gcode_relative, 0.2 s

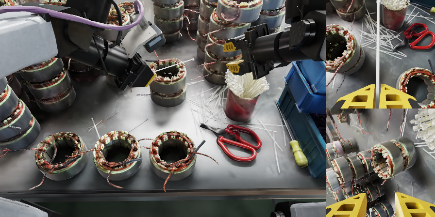R 356 -157 224, 64 50 -59, -53 -27 -80, 26. L 306 33 213, 33 -66 -68, -90 -44 0, 1. Camera -93 -2 539, 67 1 -74, -1 -100 -2

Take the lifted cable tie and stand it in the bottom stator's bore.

T1 G91 G1 X-11.8 Y-24.9 Z-1.9 A-8.9 B-3.5 C-3.3 S26.2
T2 G91 G1 X-23.7 Y44.3 Z1.3 A5.6 B3.4 C4.0 S0.0
